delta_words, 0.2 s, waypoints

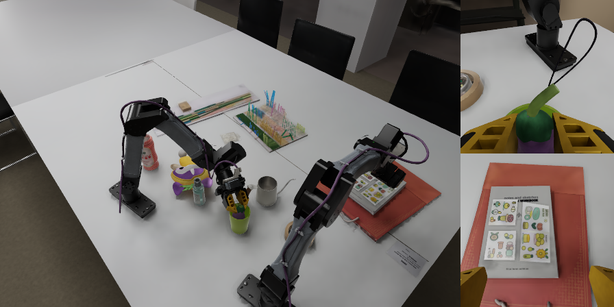R 505 760 719, 52 75 40, 60 0 -80, 83. L 31 842 631, 39 32 -86, -91 1 -41, 23. Camera 956, 0 69 73, 100 0 0

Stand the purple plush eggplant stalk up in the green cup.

R right 0 close 1 L right 3 down 4 ccw 1 tipleft 1 close 11
